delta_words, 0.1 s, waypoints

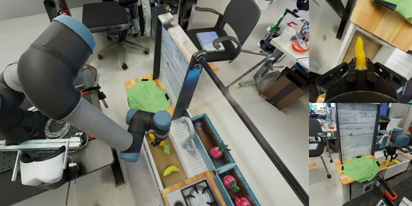R 35 886 280, -1 100 0, 67 1 74, 29. Camera 891, 0 86 51, 100 0 0

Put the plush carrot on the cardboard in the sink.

R right 2 down 50 near 3 tipaway 0 close 29
